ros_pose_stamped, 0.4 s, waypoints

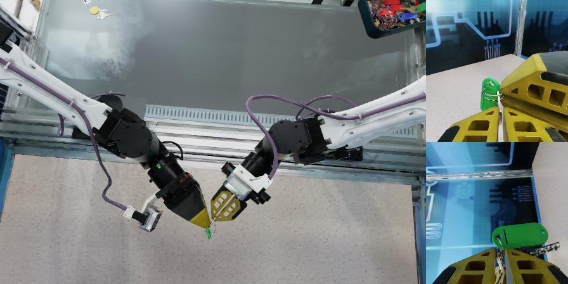R 207 -8 237, 72 70 -1, -3 2 -100, 5. L 197 14 224, 80 -59 -2, -59 -80 0, 2. Camera 168 4 752, -20 -2 -98, -8 100 0
right_pose: {position: {x: 0.2074, y: -0.0080, z: 0.2365}, orientation: {x: -0.649, y: 0.286, z: -0.265, w: 0.653}}
right_gripper: {position: 0.0053}
left_pose: {position: {x: 0.1972, y: 0.0135, z: 0.2245}, orientation: {x: 0.679, y: -0.221, z: 0.665, w: 0.221}}
left_gripper: {position: 0.0020}

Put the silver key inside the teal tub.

right_pose: {position: {x: 0.2153, y: -0.0104, z: 0.2355}, orientation: {x: -0.652, y: 0.278, z: -0.257, w: 0.657}}
right_gripper: {position: 0.0000}
left_pose: {position: {x: 0.2062, y: 0.0137, z: 0.2245}, orientation: {x: 0.676, y: -0.235, z: 0.660, w: 0.228}}
left_gripper: {position: 0.0000}
